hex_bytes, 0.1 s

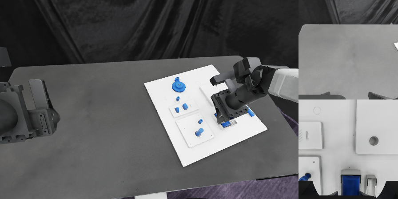R 309 499 235, -8 98 17, 93 1 37, 41. L -233 304 135, -11 68 72, 99 1 15, 74. Camera 536, 3 84 54, 100 -4 0

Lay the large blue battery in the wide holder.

8047FF7E480080080072D800800800800800800013
